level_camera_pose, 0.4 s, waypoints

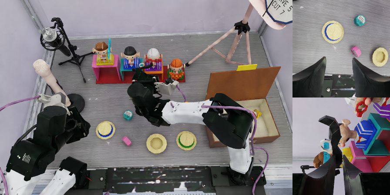R -58 757 542, 8 12 99, 19 97 -13, 11. L -251 734 303, 10 66 74, 94 -31 16, 41. Camera 957, -3 87 49, 100 4 0
R486689386508512599519597487011 L437684326510566574594469516041

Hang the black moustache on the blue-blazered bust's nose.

R477693390515503599500600496000 L437684324511568573594470515042
